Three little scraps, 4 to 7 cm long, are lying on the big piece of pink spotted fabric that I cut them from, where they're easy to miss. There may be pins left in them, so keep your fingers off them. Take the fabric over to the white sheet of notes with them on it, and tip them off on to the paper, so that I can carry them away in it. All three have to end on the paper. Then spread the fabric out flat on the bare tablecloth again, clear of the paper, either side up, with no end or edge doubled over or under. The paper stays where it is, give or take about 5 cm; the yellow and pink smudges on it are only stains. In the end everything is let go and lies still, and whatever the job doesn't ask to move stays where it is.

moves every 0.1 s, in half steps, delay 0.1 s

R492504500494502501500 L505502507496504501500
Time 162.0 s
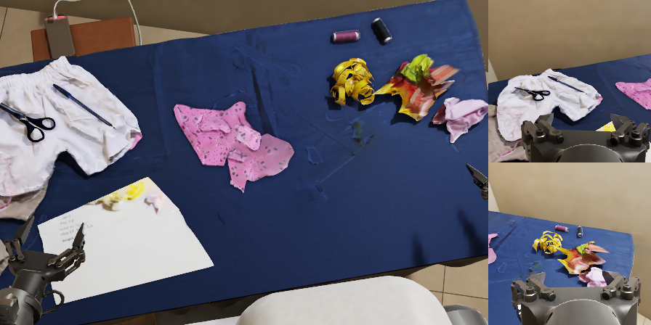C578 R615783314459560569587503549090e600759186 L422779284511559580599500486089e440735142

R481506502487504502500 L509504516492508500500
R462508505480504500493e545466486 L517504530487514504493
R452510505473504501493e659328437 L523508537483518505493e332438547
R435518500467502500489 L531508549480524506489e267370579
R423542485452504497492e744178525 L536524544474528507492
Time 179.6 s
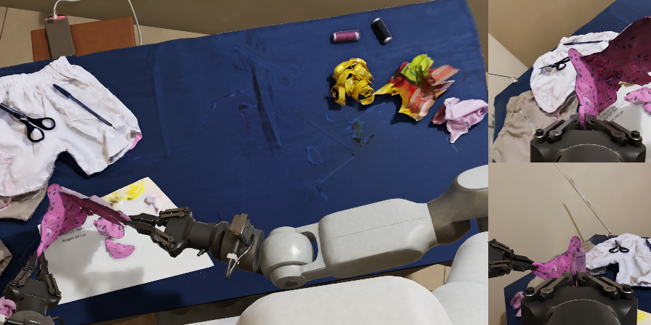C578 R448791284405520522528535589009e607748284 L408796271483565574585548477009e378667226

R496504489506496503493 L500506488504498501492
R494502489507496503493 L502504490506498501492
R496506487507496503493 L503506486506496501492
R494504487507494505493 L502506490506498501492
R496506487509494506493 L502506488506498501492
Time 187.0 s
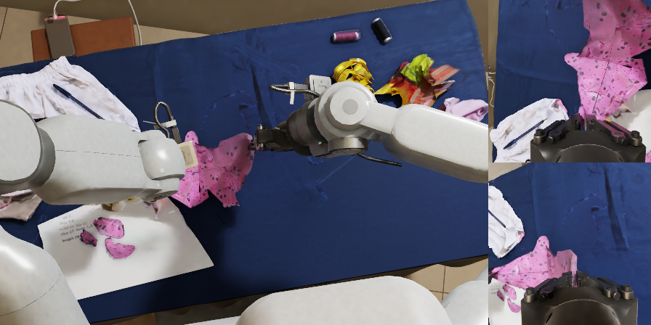C578 R509797319454589502589546505009e628721286 L460799314488596524527527408009e435647285

R554514517496508497492 L548518524494506497492
R553516510496506497492 L547520521496506497492
R553522510498506498492 L545524521501506496492
R545522509502506498492 L537526517e504536519
R538530503 L530532512500504498492e498542520
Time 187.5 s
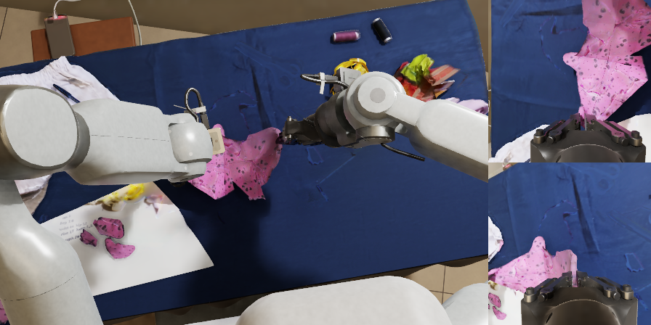C578 R522801323457590502590543499009e634717280 L472803320491597522523524406009e441652290

R531536500500502498492e513488486 L526538511503504496492
R518542500e505494497 L511544504501502496492
R510542502 L504546501
R502526500 L496530499498500498492
R503524496498500498492 L494524499500500492492e465526499
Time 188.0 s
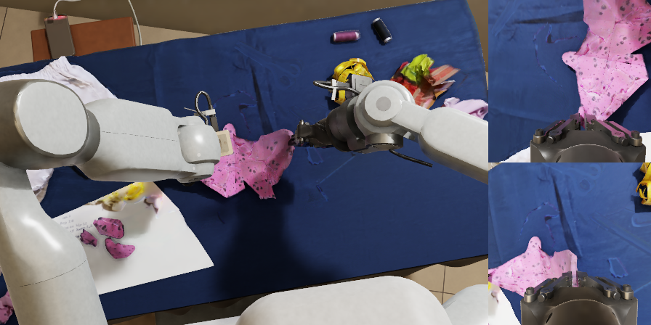C578 R528810324458591504591542498009e636717278 L476812322494597523521524405009e440662294

R504522499501500496492 L492524500500500488492e452528495
R505524497501500494492 L493528495498498487492
R501516496 L497520495498498491492
R501512496499500496492 L494516497498500491492
R504512499 L496514499500500488492
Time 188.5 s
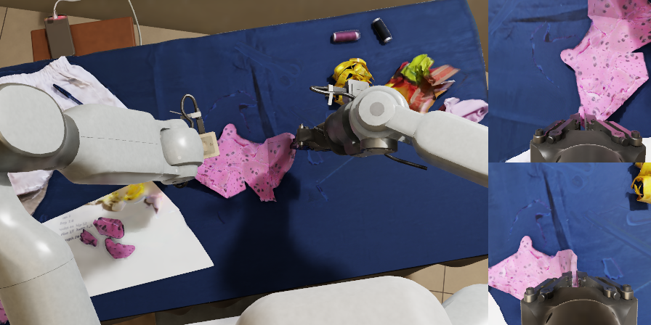C578 R529815323462592504592539497009e635718279 L475817322502597523523522405009e433666293

R502510498499500496492e493494513 L490514498500498490492e459518490
R502510498e491494515 L493512497498500489492e462518488
R500506502501498496492 L499512496498500489492
R502506502501500496492 L496512499500500490492
R500506502501500496492 L494512497498500491492
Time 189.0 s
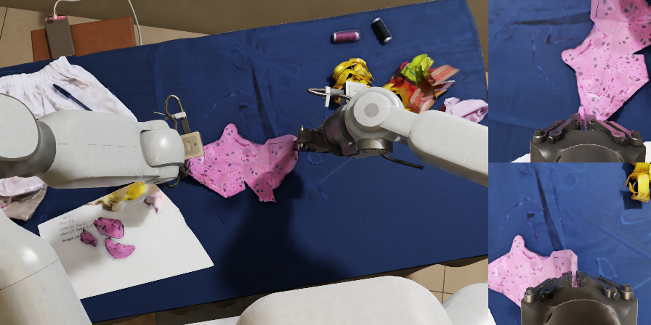C578 R531818323465594504594535497009e634718281 L474819322512596523525520405009e425669291

L494508497
L498504500e489508496
L498504498e490508498
L501504496
L500504498
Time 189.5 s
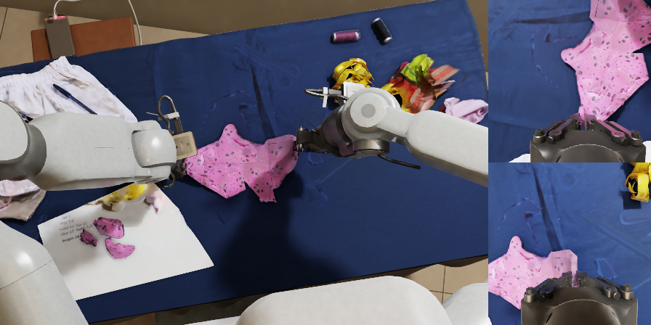C578 R531819323466594504594534497009e633718281 L473820322515596523526518405009e423671290

hold
hold
hold
hold
hold
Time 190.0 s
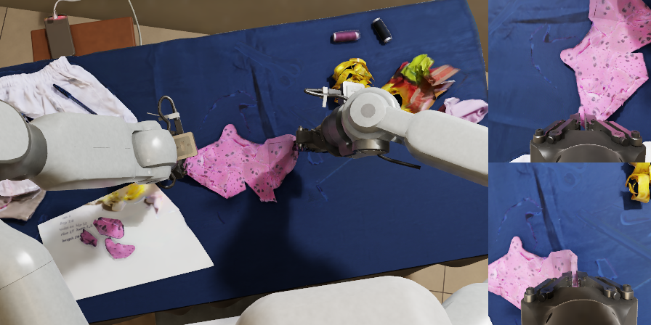C578 R531819323466594504594534497009e633718281 L473820322515596522526518405009e423671290

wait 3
R500500500500500500517 L500500500500500500517
R500500500500500500518 L500500500500500500517
R500500500500500500515 L500500500500500500514
R500500500500500500505
hold
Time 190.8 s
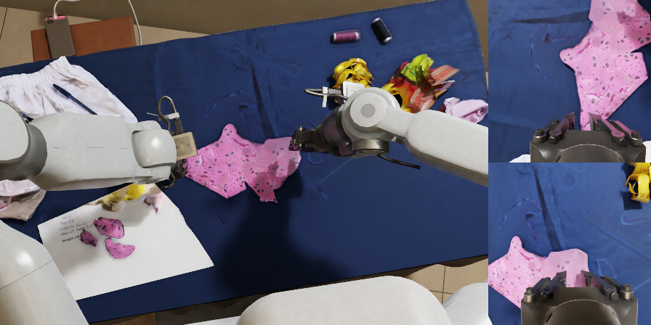C578 R531819323466594504594534497025e633718281 L473820322515596522526518405024e422671290

hold
hold
R502488500500500500511 L498488500500500500512
R504476501500500500511 L496476499500500500512
R514450501500498500508 L483450505502500500508
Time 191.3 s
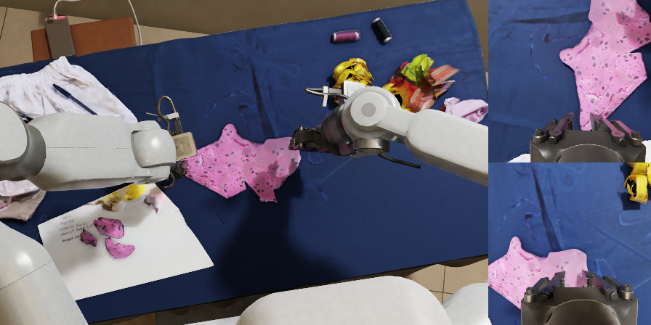C578 R532818323467594504594533497031e634717281 L473819321515596522526518405030e422669289

R522432500 L472434507
R535418509 L457424512
R543414508 L451420513
R527444507 L467448510
R509476504 L491480504
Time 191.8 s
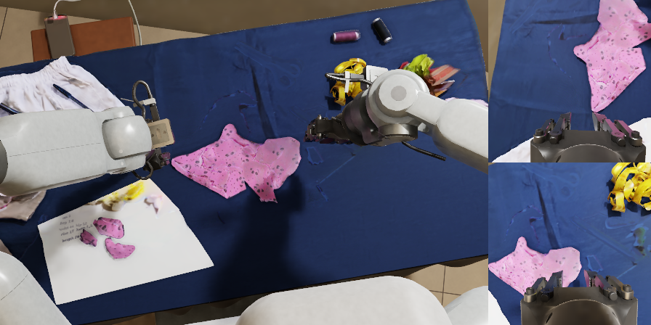C578 R539803325467594503594533497035e639710277 L465803324515596523526518405035e416657281

R497496493 L501500496
R497496493
R495496493
R495498493
R496498497
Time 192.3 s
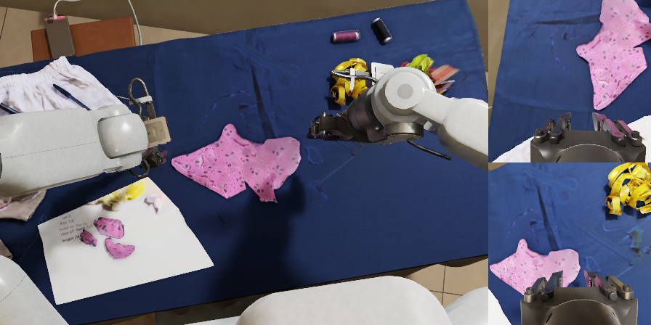C578 R540801325467594504594533497035e640709276 L464802324515596523526519405035e416655280

hold
hold
hold
hold
hold
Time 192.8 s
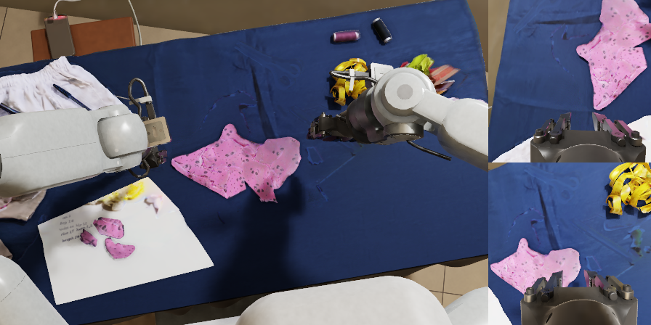C578 R540801325467594504594533498035e640709276 L464802324515596523526519405035e416655280

hold
hold
hold
hold
hold
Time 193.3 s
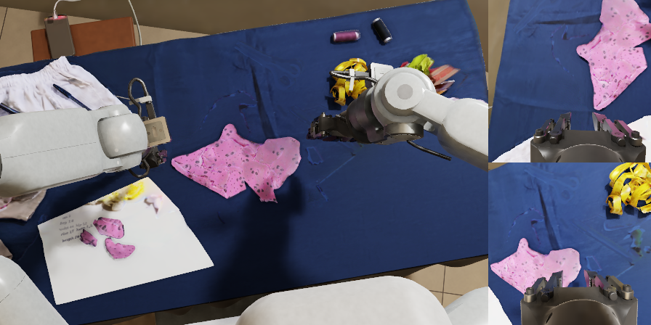C578 R540801325467594504594533498035e640709276 L464802324515596523526519405035e416655280

hold
hold
hold
hold
hold
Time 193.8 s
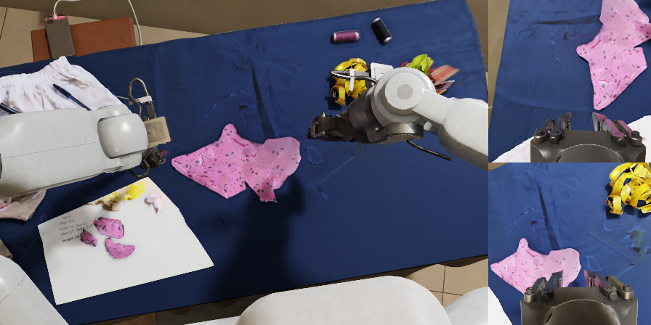C578 R540801325467594504594533498035e640709276 L464802324515596523526519405035e416655280

done
